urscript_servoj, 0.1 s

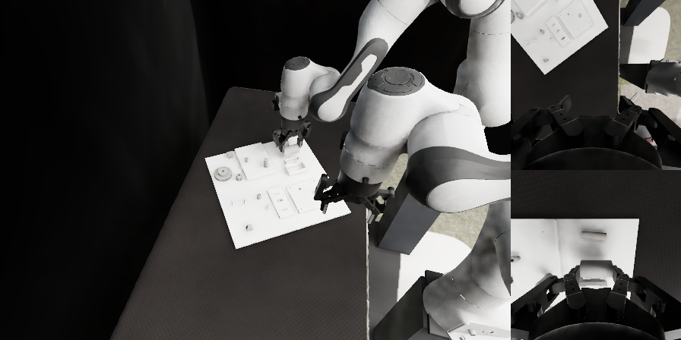R joints 7 19 3 -132 -3 150 22, 515 -163 60, -2 -1 -100, -82 -57 2, 55. L joints 0 -41 1 -154 0 113 45, 329 251 306, 0 -1 -100, -100 -1 0, 85. Camera 407 676 890, 18 -63 -75, -96 -27 0
servoj([0.1187, 0.3271, 0.0478, -2.3052, -0.0449, 2.6140, 0.3791]) # right
rq_move(91) # right
servoj([0.0021, -0.7193, 0.0088, -2.6814, -0.0058, 1.9658, 0.7832]) # left
rq_move(0) # left

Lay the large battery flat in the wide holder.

servoj([0.1700, 0.2690, 0.0514, -2.3081, -0.0552, 2.5280, 0.4421]) # right
rq_move(210) # right
